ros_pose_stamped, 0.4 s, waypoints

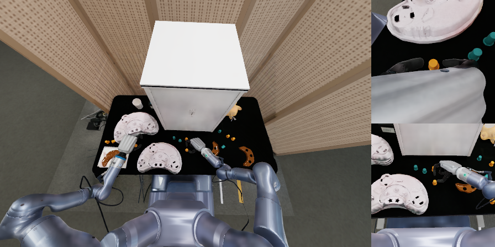R 359 -56 54, -31 63 -71, 92 38 -7, 33, tips 6 100 112, -7 129 139, -14 88 86, -30 82 72, -47 87 67. L 384 262 169, 23 -38 -90, 96 -7 28, 38, tips -14 104 118, -4 134 140, 8 84 88, 24 83 75, 41 91 65. Camera 222 -24 901, 37 -1 -93, 0 -100 2
right_pose: {position: {x: 0.3593, y: -0.0564, z: 0.0539}, orientation: {x: -0.527, y: -0.760, z: -0.187, w: 0.332}}
right_gripper: {position: 0.0326}
right_thumb: {thumb_x: 0.0055, thumb_y: 0.0996, thumb_z: 0.1118}
right_index: {index_x: -0.0067, index_y: 0.1286, index_z: 0.1389}
right_middle: {middle_x: -0.0137, middle_y: 0.0882, middle_z: 0.0857}
right_ring: {ring_x: -0.0295, ring_y: 0.0820, ring_z: 0.0725}
right_little: {little_x: -0.0470, little_y: 0.0873, little_z: 0.0666}
left_pose: {position: {x: 0.3845, y: 0.2625, z: 0.1691}, orientation: {x: 0.731, y: 0.643, z: -0.040, w: 0.223}}
left_gripper: {position: 0.0381}
left_thumb: {thumb_x: -0.0136, thumb_y: 0.1036, thumb_z: 0.1182}
left_index: {index_x: -0.0045, index_y: 0.1341, index_z: 0.1402}
left_middle: {middle_x: 0.0083, middle_y: 0.0841, middle_z: 0.0884}
left_ring: {ring_x: 0.0238, ring_y: 0.0835, ring_z: 0.0748}
left_little: {little_x: 0.0409, little_y: 0.0910, little_z: 0.0651}

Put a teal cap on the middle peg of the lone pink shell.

right_pose: {position: {x: 0.3788, y: -0.0932, z: 0.0823}, orientation: {x: -0.560, y: -0.757, z: -0.200, w: 0.271}}
right_gripper: {position: 0.0386}
right_thumb: {thumb_x: 0.0056, thumb_y: 0.1000, thumb_z: 0.1110}
left_pose: {position: {x: 0.4108, y: 0.1222, z: 0.1076}, orientation: {x: 0.784, y: 0.590, z: -0.110, w: 0.162}}
left_gripper: {position: 0.0356}
